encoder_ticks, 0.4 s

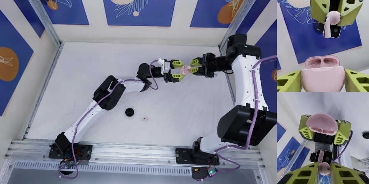R joints -12 88 89 -72 -46 79, 338 -256 261, 37 66 -66, -89 5 -44, 15. L joints -44 158 116 74 50 -9, 373 -234 194, -14 -93 33, -96 5 -26, 50. Camera -132 -38 836, 50 3 -86, 4 -100 -1
1913,3050,3062,1229,1530,2952,15,1553,3843,3369,2894,2621,1943,50

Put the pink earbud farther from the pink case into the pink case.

1902,3057,3027,1263,1514,2956,11,1553,3839,3365,2895,2625,1944,45
